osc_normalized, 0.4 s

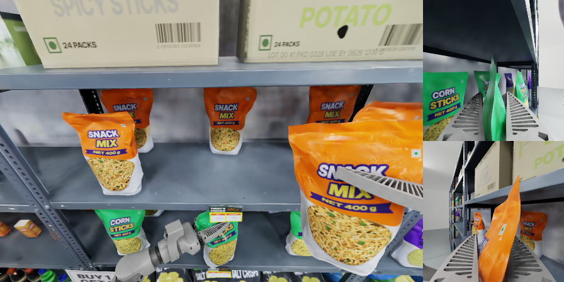R 298 -214 232, 56 83 7, 83 -56 1, 64. L 476 -9 -158, 46 -88 10, -89 -46 1, 48. Base. Camera 57 24 420, 87 0 -50, -1 -100 -2

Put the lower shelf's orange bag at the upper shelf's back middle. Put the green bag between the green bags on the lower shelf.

[0.000, 0.000, 0.000, 0.000, 0.000, 0.000, 0.02, -0.004, -0.002, 0.006, -0.002, -0.006, -0.002, -0.05, 0.000, 0.000, 0.000]
